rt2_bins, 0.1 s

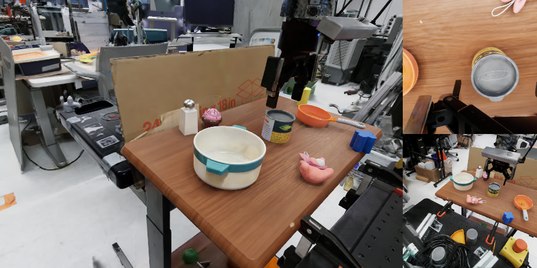R 537 -22 86, -1 0 -100, 0 100 0, 88. Camera 268 428 264, 68 -55 -48, -60 -79 6

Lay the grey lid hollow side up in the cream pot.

0 129 128 126 128 128 128 0
